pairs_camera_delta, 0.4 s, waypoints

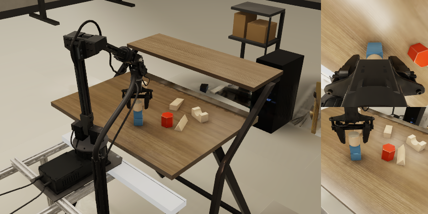R -77 -7 1271, 1 87 49, 100 0 -1, 47. Camera 680, 0 -88 -48

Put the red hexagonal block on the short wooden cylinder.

position x=+2 y=-41 z=-24 rotation rx=-0.5 ry=-0.2 rz=+0.4 grip=+4
